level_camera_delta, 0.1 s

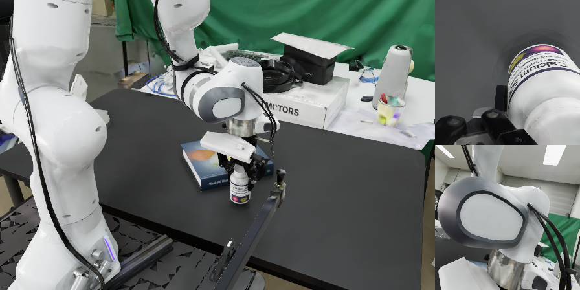R 63 645 850, 0 100 0, -83 0 56, 56. Camera 717, 0 52 85, 100 0 0

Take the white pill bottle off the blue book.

R510517506500500500460
